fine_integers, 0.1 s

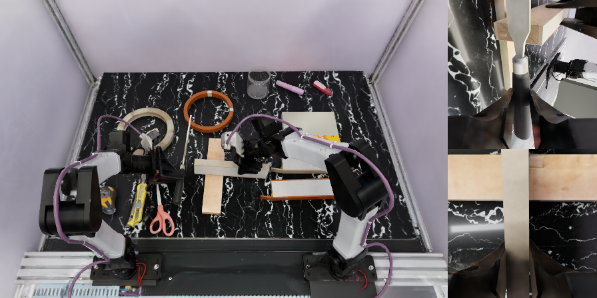R 300 -25 54, 2 70 -72, 100 -4 -1, 22. L 255 169 87, 22 -86 -47, -2 -48 88, 19. Camera -174 7 949, 52 2 -85, 1 -100 -2
29996,-2532,5435,-18065,-17319,-7215,2194,25513,16870,8709,20629,1160,2414,1940

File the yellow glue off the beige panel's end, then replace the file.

30011,-2517,5445,-18058,-17321,-7228,0,25725,16771,9380,20402,1215,2138,0
